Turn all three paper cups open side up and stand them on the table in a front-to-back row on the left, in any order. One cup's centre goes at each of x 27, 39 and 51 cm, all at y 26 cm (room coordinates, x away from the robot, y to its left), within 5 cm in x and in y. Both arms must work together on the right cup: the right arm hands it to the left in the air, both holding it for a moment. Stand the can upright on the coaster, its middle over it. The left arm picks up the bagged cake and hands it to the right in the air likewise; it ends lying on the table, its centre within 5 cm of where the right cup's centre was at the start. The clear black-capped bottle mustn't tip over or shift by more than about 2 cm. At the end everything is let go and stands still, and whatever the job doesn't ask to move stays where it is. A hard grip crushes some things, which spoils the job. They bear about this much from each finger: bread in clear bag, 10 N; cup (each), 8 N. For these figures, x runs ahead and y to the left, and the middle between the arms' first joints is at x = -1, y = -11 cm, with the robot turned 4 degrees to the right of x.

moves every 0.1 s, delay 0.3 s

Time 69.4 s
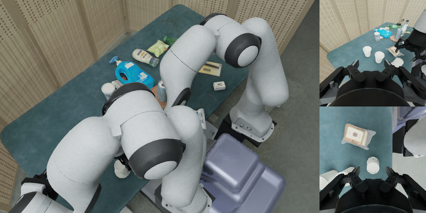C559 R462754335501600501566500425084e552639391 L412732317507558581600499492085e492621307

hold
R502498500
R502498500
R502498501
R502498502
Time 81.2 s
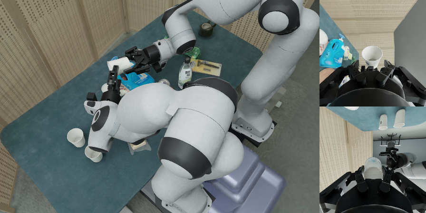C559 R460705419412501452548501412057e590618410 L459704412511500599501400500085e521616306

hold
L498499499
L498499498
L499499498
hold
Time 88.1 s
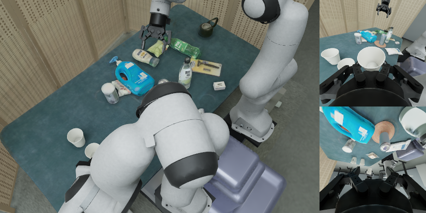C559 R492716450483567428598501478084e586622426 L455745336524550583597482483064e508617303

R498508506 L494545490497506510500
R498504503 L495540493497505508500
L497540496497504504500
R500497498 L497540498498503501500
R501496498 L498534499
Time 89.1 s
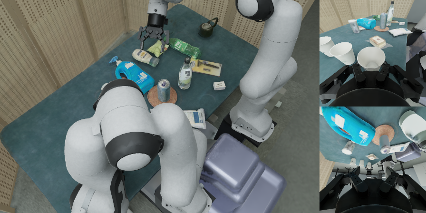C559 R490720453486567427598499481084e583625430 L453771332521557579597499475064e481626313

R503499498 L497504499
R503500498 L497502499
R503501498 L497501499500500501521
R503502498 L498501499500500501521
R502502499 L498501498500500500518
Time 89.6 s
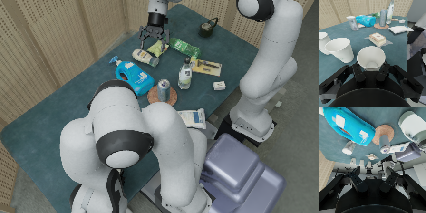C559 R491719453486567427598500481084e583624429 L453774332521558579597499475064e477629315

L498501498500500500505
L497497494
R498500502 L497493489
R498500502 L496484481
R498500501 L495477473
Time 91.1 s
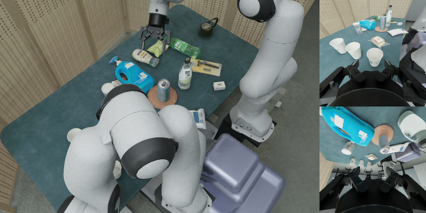C559 R491719453486567427598499481084e584624429 L446758318519558579597502475085e489622307

L512480499
L512480499
L512480499
L512483499
L512486500
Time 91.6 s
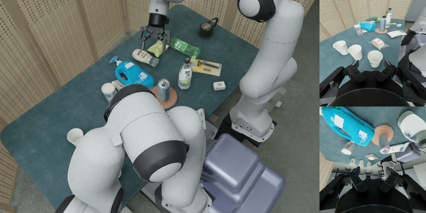C559 R491719453486567427598499481084e584624429 L446754318520558579597502475085e494621305

L512488500
L513490501
L513490501500500497500
L513490501500500497500
L510490501
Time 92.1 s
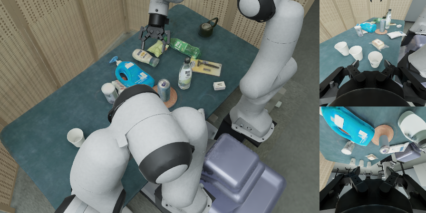C559 R491719453486567427598499481084e584624429 L445752317519558579597502475085e497620304

L506491502
L502494502
L500498501
hold
L499504499
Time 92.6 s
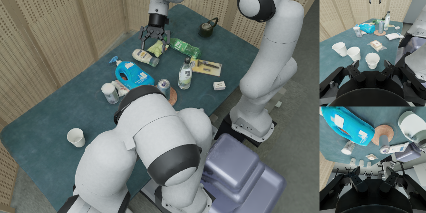C559 R491719453486567427598499481084e584624429 L449749317520557579597500475085e500619303

L499504499
L499504499
L499504499
L499504499
L499504499
L499504499
L499504498
L498503498
L498502498
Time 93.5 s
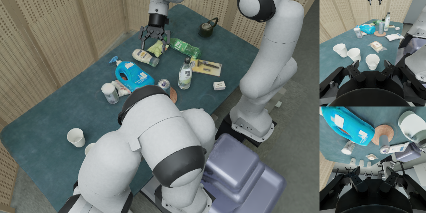C559 R491719453486567427598500481084e584624429 L449749318520557580597500475085e502618303

L497501498
L498500499
hold
hold
hold
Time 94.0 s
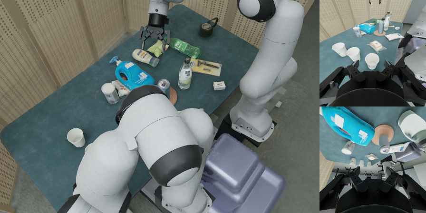C559 R491719453486567427598500481084e584624429 L449749317521558579597499475085e501619303

hold
L501500512494498502500
L501499522487496502500
L504496537481494503500
L507489549478493504500
L508483554477491506500
L510482554477490507500
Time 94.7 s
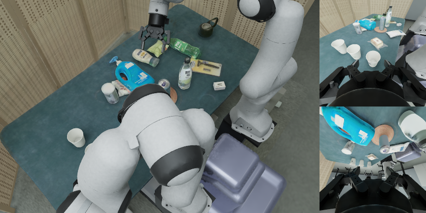C559 R491719453486567427598500481084e584624429 L447753319520567572597496477085e506618303

L511484550477490508500
L512488546476490507500
L514493543475490506500
L515497540475490506500
L519502537475488505500
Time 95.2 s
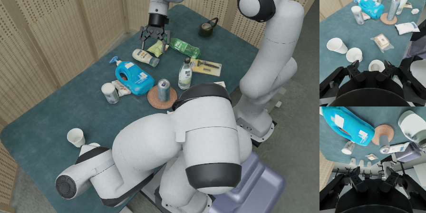C559 R491719453486567427598500481084e584624429 L448750339510587548599496486085e528616302

L522505534476487504500
L528509529479483502500
L531511524481479501500
L534515518482477500500
L536518513482476499500
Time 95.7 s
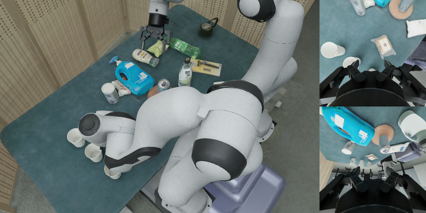C559 R491719453486567427598500481084e584624429 L455751356503598519600497499085e537617307

L536521509482476499500
L534522507483477498500e501501527
L524518502486482498500e498501524
L515519499490486498500
L508520499493489498500
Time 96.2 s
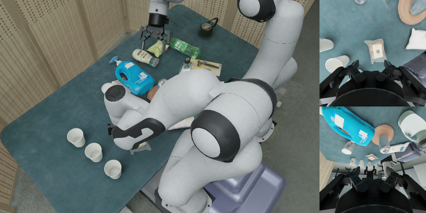C559 R491719453486567427598500481084e584624429 L469756365502600499597499526085e540618314

L506521498495491498500
L504521500496492498500
L502517500497493499500
L499515500498494499500
L497513499498495500500
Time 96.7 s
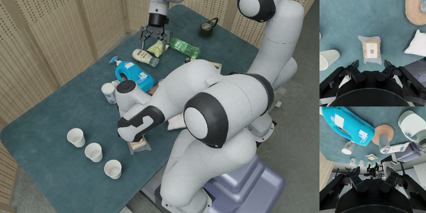C559 R491719453486567427598500481084e584624429 L475763366504599490593500535085e537618320

L496512498499496500500
L496512498499496501500
L497513498499496501500
L497512498499496501500
L498509497499496500500
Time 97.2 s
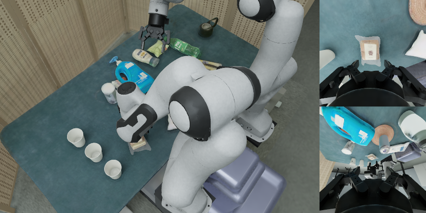C559 R491719453486567427598500481084e584624429 L476767367505599489593499537085e530617323

L497506497499496500500
L497504497499496500500
L496502497499497501500
L496502497499497501500
L497502498499497501500
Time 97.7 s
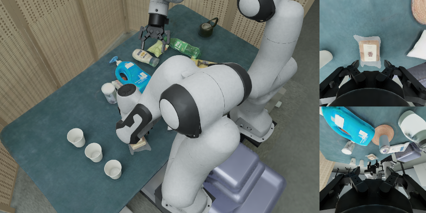C559 R491719453486567427598500481084e584624429 L476769367506599489593499537085e526617325

L498502498
hold
hold
hold
hold
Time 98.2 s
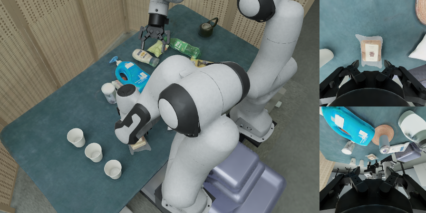C559 R491719453486567427598500481084e584624429 L475770366505599488592500540085e525617325

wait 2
L499509502
L499519504
L500525504
L503529504501498497500
L504524504502498496500
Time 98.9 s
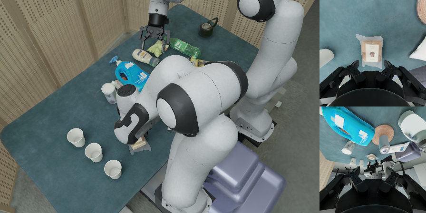C559 R491719453486567427598500481084e584624429 L474771366502599487592503539085e521617326

L504518504502497495500
L503511503502498496500
L500505500
L498501497
L497499496
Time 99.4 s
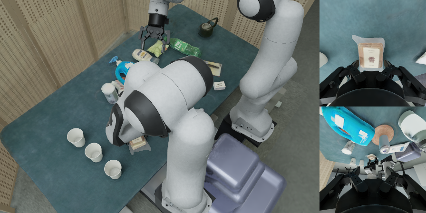C559 R491719453486567427598500481084e584624429 L476779368505599489591500541085e506619327

L496499495499500501481
L496500495499500501481
L497500495499500501484
L498500496
L499500497
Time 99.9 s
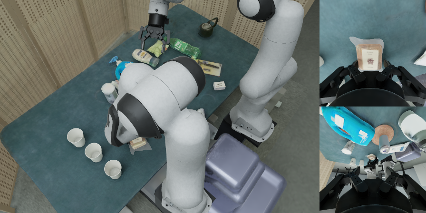C559 R491719453486567427598500481084e584624429 L475780368506599489591499541067e502619327

L500500497
L501500498
L501500498
L501489498
L501479498
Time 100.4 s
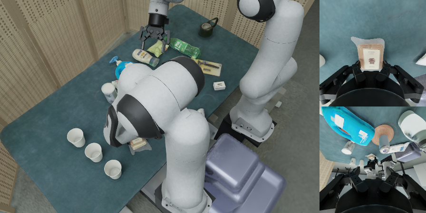C559 R491719453486567427598500481084e584624429 L475780368505599489591500541066e503619327

L501470498e578491504
L499463495498503503500e590492499
L498460498498505505500
L499461502499506505500
L501459508500508503500
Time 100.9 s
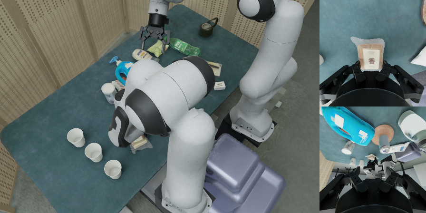C559 R491719453486567427598500481084e584624429 L476775368510599490590496543066e512618327

L503456513501509502500
L505447521502511500500
L507439528503513500500
L509435538504515500500
L511435545505516500500
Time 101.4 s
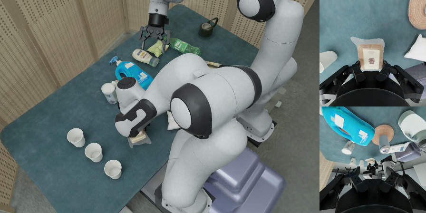C559 R491719453486567427598500481084e584624429 L475761371504599487593501536066e536618323

L514448548505517499500
L516462549505517497500
L516474548505517496500
L516485548504518495500
L517492551504519495500
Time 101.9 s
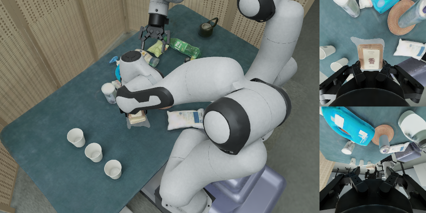C559 R491719453486567427598500481084e584624429 L476740386498599490598504519066e549620316

L518497554503519495500
L515501541502515495500
L513501543502515495500
L511501546503516496500
L511500549503517496500
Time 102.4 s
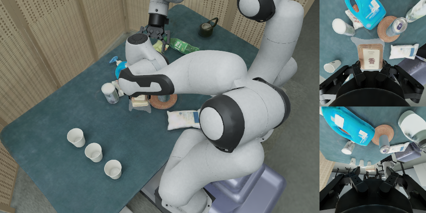C559 R491719453486567427598500481084e584624429 L480734401497600495600503502066e546619317

L509501540503514496500
L509501537502511496500
L507501533502509497500
L506501531502508497500
L507501529502507497500
